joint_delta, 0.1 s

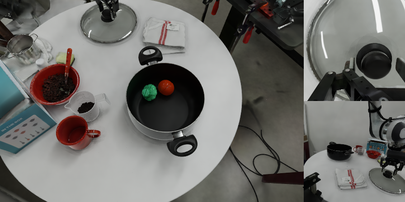R joints -26 57 1 -93 -3 151 -42, 602 -279 51, 0 0 -100, -33 94 0, 68. Camera 827 430 661, -24 -38 -89, -85 53 0

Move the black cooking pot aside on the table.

R504436502461501474504499
